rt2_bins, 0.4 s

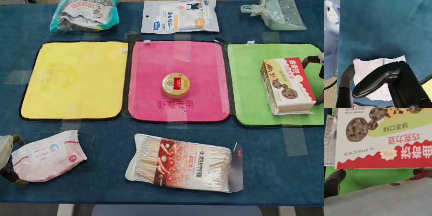R 485 -378 30, -3 41 -91, 100 6 -1, 104, tips 4 67 145, 4 161 145, -14 84 91, -31 83 84, -45 82 69. L 256 368 20, 12 -38 -92, 95 32 -1, 91, tips 11 73 138, 21 152 144, 32 81 98, 42 80 77, 56 83 63. Camera 8 -1 695, 52 4 -85, 2 -100 -3

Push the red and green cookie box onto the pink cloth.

0 122 141 128 134 127 101 0 128 128 128 128 128 128 128 128 128 128 128 128 128 128 128 160 112 136 128 128 113 128 128 128 128 128 128 128 128 128 128 128 128 128 128 128 128
